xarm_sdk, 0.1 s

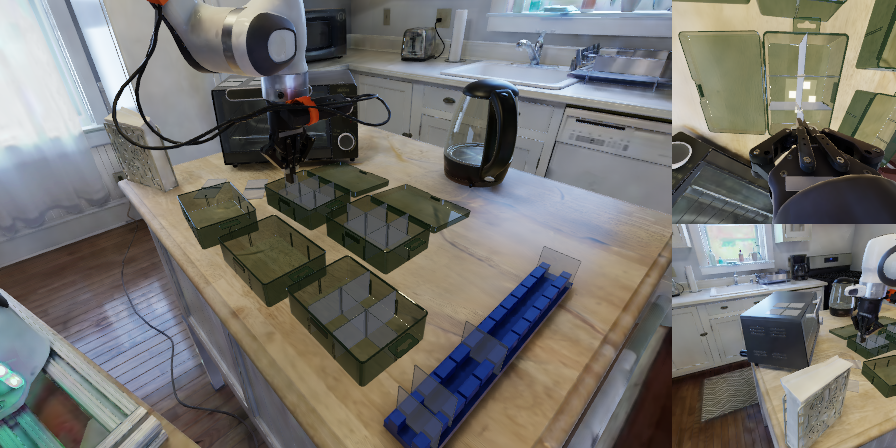R 551 -102 59, -1 5 -100, -97 26 2, 2. Camera 9 -560 384, 71 45 -54, 52 -85 -4
arm.set_servo_cartesian([550.7, -102.0, 58.5, 178.6, 2.6, -105.2])
arm.set_gripper_position(18)

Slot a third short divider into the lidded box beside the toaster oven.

arm.set_servo_cartesian([550.6, -101.8, 48.8, 178.5, 2.8, -105.3])
arm.set_gripper_position(0)
